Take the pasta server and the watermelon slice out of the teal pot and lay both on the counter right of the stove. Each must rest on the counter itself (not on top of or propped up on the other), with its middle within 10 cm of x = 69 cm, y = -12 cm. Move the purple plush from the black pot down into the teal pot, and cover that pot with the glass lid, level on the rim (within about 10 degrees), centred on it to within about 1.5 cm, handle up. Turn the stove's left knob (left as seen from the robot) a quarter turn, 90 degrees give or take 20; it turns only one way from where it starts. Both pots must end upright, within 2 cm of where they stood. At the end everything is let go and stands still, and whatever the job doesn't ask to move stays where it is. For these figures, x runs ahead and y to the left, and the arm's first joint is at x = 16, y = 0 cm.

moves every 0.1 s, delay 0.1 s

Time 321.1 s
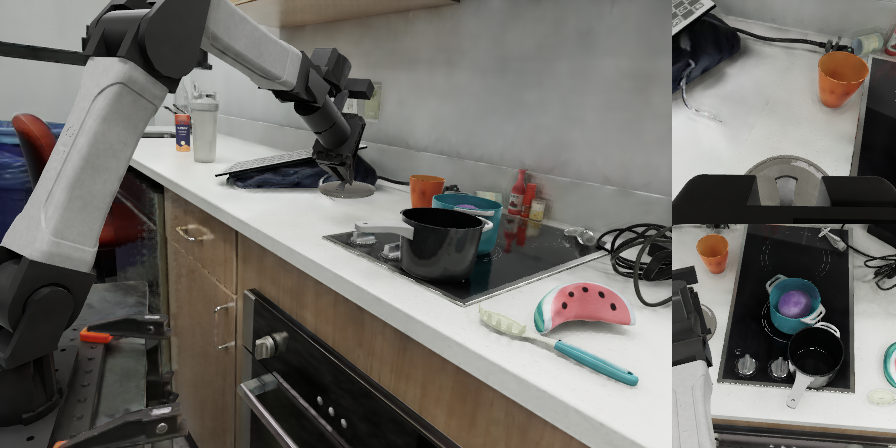C516 R516534462549551570582499443010

R578456446501519499491
R573479443498519502491
R570500441495519505491
R559520442492517508491
R550525446492515509491
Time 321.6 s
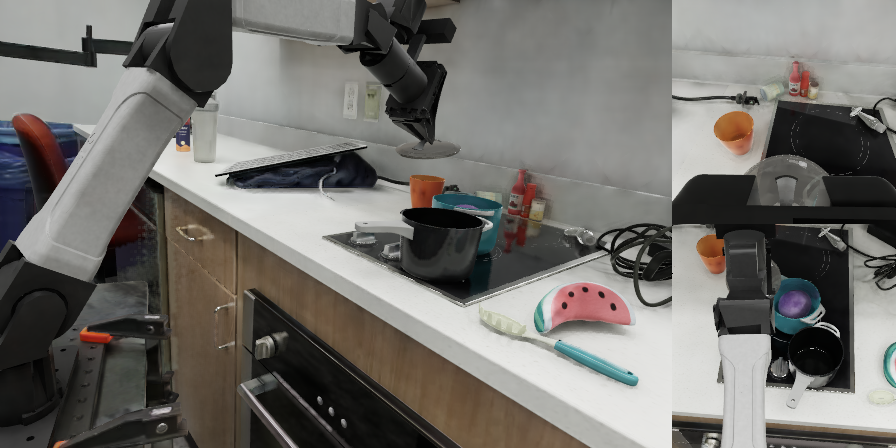C516 R547519442566548558566500425010

R533521460494511508491
R521515472496508506491
R509507483498505503491
R505501489499504501491
R504497493500503500491
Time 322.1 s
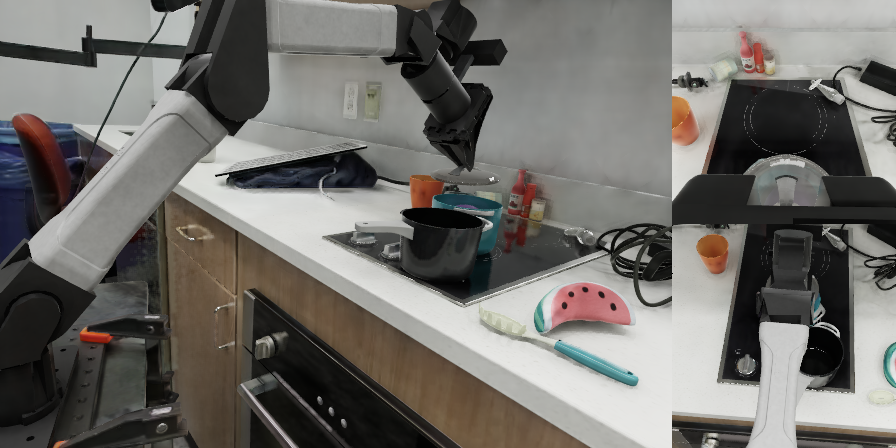C516 R556526432566556549560499420010

R504497494500503499491
R505496494501503499491
R505496495501503499491
R504496496501503499491
R503496497
R503496497
R503496497
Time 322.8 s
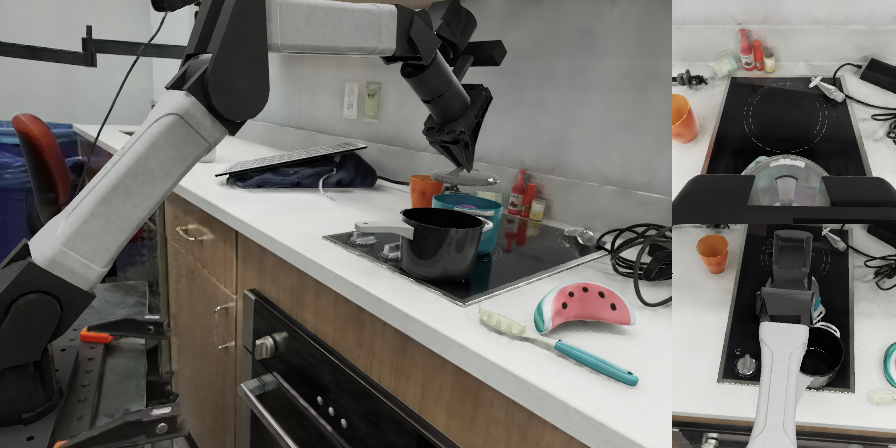C516 R556527432566557549559499420010

R503496498
R502496498
R502496499
R502496499
R502496499
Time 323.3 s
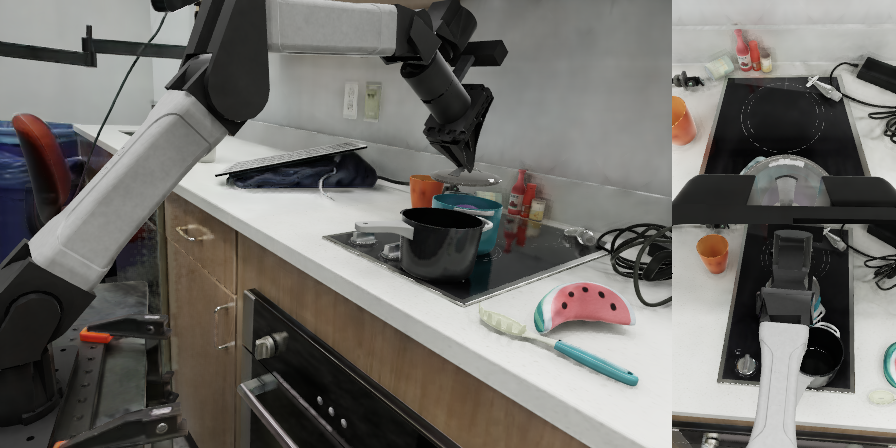C516 R556527431567557548558500419010

R501496500
R501497500
R501496501
R501497501
R500497501
R500497501
R501497501
R500497501
R502502500
R504508499500500501491
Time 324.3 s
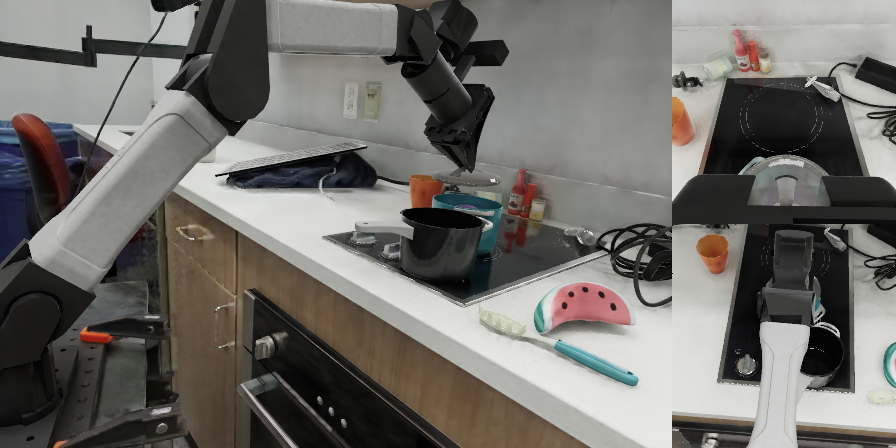C516 R556526431568556548558500418010

R504515499498500502491
R503523499497500504491
R503528501496500505491
R502533502496500506491
R502535502496500506491
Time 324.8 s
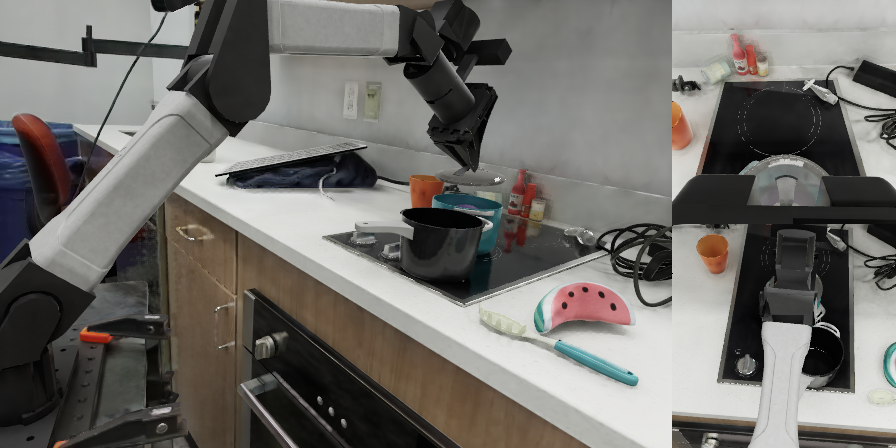C516 R558527431568556547557500418010

R500534501496500506491
R500531500496500506491
R500532500496500506491
R500532500496500506491
R500529500496500506491
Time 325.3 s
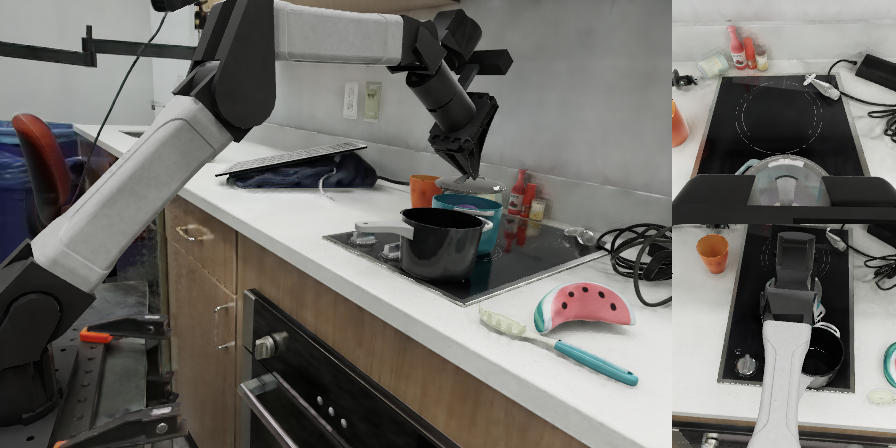C516 R558530432567558547557500418010

R499526500496500505491
R499524500497500505491
R498521499497500504491
R498521499497500504491
R498520499497500504491
R498519499497500504491
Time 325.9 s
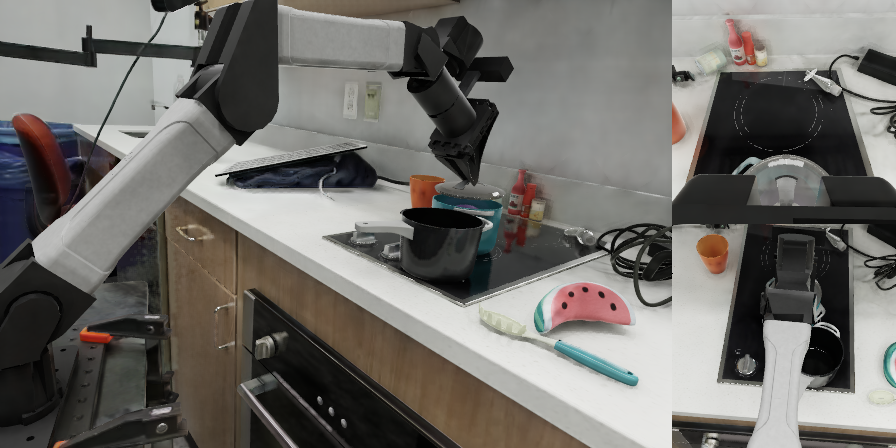C516 R559533432566559546557500418010

R498516499497500504491
R498510499498500503491
R497504498
R497501498
R497501498
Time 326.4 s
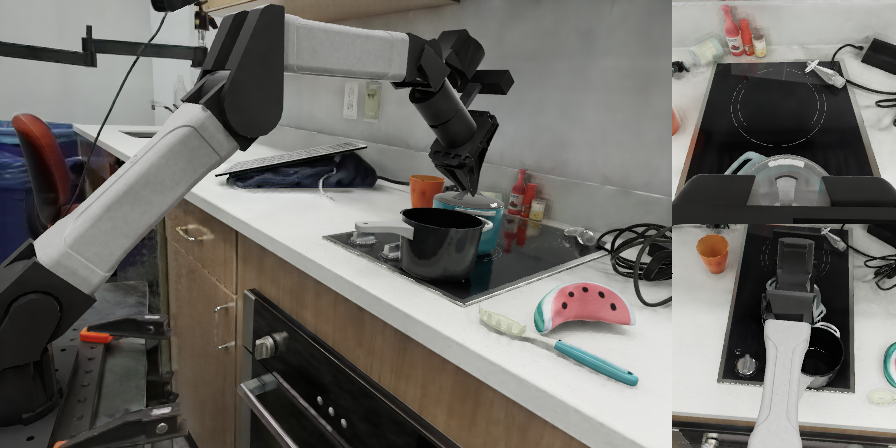C516 R559536432565561545557500418010

R497501498
R497501498
R497501498
R498501498
R498501499
R498500499
R498501499
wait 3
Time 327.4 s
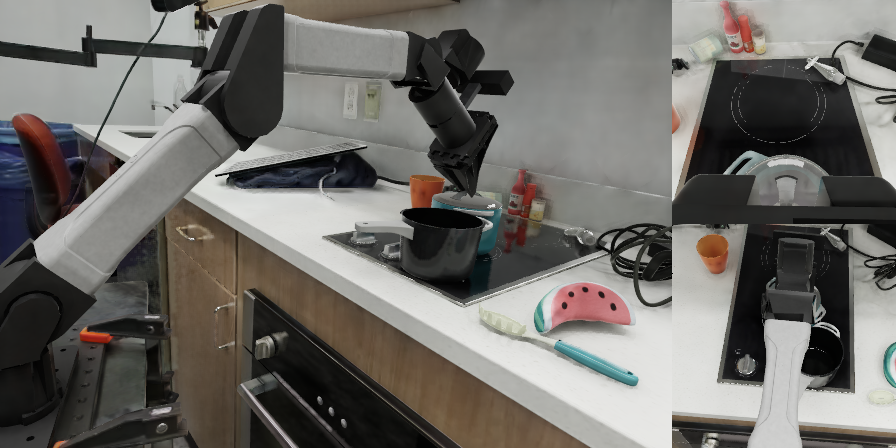C516 R558537432565562545557500418010

R500499500500500499518
R500497500500499499518
R500497500500499499518
R499497501
R498488501502499498500
R497479501503499497500
